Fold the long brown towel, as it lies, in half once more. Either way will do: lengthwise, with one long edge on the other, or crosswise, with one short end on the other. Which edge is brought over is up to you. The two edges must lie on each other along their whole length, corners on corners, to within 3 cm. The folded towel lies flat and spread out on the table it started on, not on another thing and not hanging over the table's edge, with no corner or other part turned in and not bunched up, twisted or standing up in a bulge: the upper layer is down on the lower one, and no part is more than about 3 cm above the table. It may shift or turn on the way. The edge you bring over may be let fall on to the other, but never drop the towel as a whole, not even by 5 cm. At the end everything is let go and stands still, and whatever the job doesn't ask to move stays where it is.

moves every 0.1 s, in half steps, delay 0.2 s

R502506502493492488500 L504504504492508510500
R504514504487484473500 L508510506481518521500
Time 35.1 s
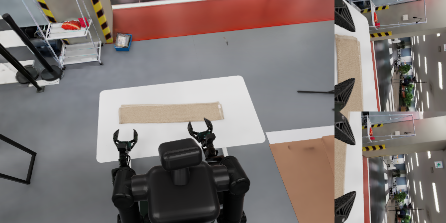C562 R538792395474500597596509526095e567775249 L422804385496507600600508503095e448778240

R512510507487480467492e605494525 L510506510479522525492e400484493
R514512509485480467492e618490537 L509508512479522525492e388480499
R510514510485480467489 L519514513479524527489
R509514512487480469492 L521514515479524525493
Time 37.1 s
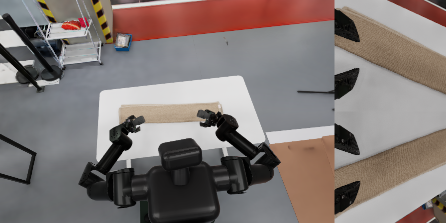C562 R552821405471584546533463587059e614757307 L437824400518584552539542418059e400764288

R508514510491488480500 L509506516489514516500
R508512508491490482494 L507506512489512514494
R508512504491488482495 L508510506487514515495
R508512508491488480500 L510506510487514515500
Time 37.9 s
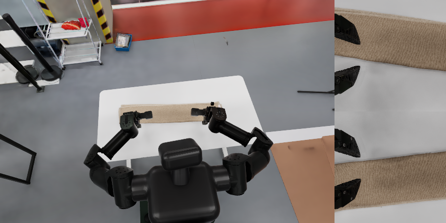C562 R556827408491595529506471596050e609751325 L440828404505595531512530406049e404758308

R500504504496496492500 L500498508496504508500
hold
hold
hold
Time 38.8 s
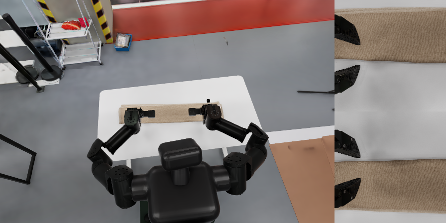C562 R557829409499597524498476597045e606750330 L440829405499597525503525403044e406756314

R498518494 L498514500
R498518494 L498514500500502498500
R496518496 L498514502
R498512496500502500462 L496510500498500500461
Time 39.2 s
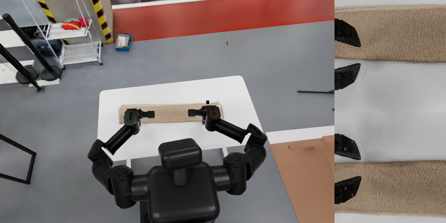C562 R556832408499597525498475597039e605751330 L439832406499597525502525403039e407756314

R500506498500502500462 L496504500498500500461
R500504498500500500470 L502500500500500500471
R498502500500500500490 L502500500500500500491
R500502500500500500492 L502500500500500500492
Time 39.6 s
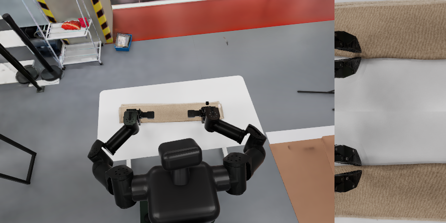C562 R556834408500597524498476597010e604752330 L438834406499597524502524403009e407757314

R500502498500500500492 L502500500500502500492
R500500498500500500492
hold
hold
hold
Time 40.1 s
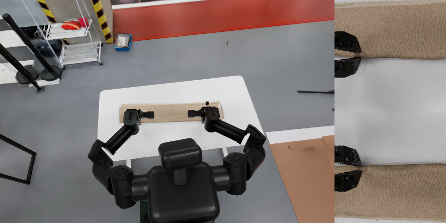C562 R556834408500597524498476597009e604752330 L439834406499597524502524403009e407757314

hold
R500474506 L498472506
R502446510 L497446512502500500492
R501428528 L499428528508500498492
R498426540506500500492 L498426536512498499492
R499452530 L497454526508498500492
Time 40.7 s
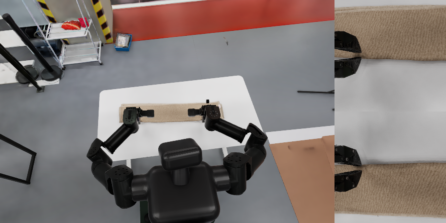C562 R556829408500597523498477597009e605750331 L439828407500597524501524403009e406755315

R499480512 L500482510
hold
hold
hold
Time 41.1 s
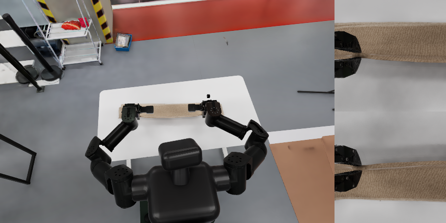C562 R556821413500597526498474597009e605747333 L438820411499596529502529404009e405753316

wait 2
R501484526502500500492 L499486526506500500492
R500470554506500500492 L498470552514500501492
R499466562508500500492 L497464560516500501492
R499480566506500500492 L497478564516500499492
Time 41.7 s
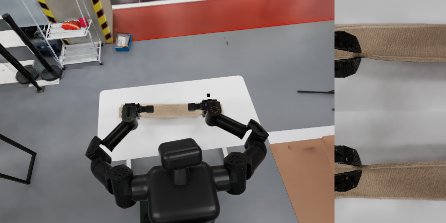C562 R556819415500596527498473596009e604746334 L439819413499595531502531405009e406753317

R501492574508502500492 L497492574518500499492
R501496572508502500492 L497500568516498501492
R501514566506502500492 L497516562514498501492
R501530566506502500492 L499532562516500501492
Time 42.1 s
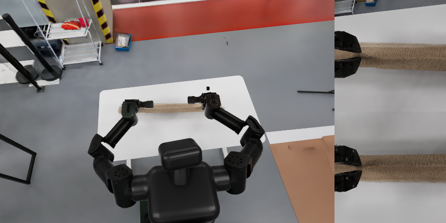C562 R555816428499595531498469595009e599745339 L438816427499591542501542409009e409752320

R501536558506500500492 L497538556514500501492
R502524536 L499526532506500498492
R501526522 L497526520504498498492
R499530520502502500492 L497530520
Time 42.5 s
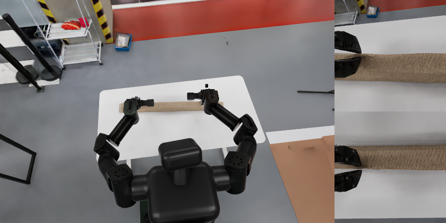C562 R555821440499594535498465594009e592746343 L438821438499586551501551414009e415754324

R501530518 L499532516504500500492
R501526514 L499526514
R502522510 L498522510
R502516510 L498518508502500500492
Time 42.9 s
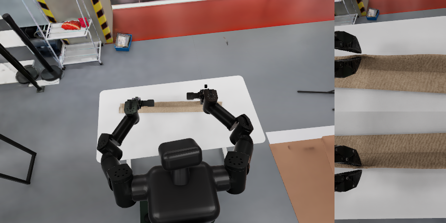C562 R555826444500593536498464593009e587747344 L438826442499584554501554416009e419755325

R502514510 L498512510
R502512510502500500492 L500514508
R502514508 L500514508502498500492
R502514508 L498514506
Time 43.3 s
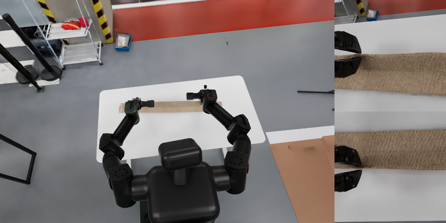C562 R555829446499593536498464593009e584748345 L438829444499583555501555417009e421755326

R502510504 L498512502
R502504502 L498510498
L498508496
L498508494
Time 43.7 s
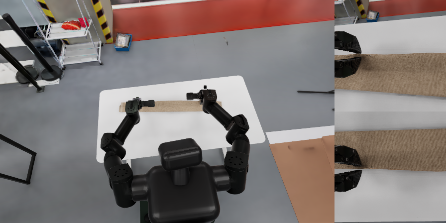C562 R555831447499593537498463593009e583748345 L438830446499583556501556417009e423755327

L498508494
L498508496
L498508496
L498508496
L498506496
L498506494
L498506494
L498506494
L498508496
R500500500502500500518 L498506496498500500518
R500500500502500500518 L498506496498500500518
R498502498500500500516 L498506496500500500516
